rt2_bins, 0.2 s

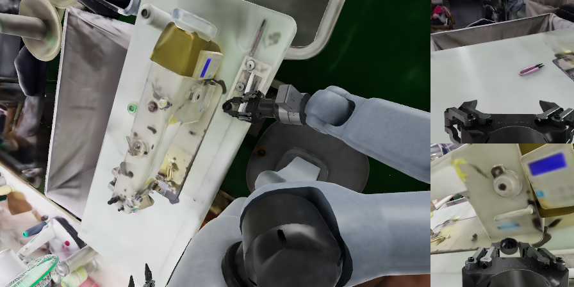R 250 -245 52, 84 39 -38, 25 -89 -38, 31. L 295 452 111, 75 -29 -60, -36 -93 0, 103. Camera 55 -367 743, 24 32 -91, -85 -39 -36

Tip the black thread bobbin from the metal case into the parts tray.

0 128 128 128 128 128 127 207 128 128 128 128 128 128 0
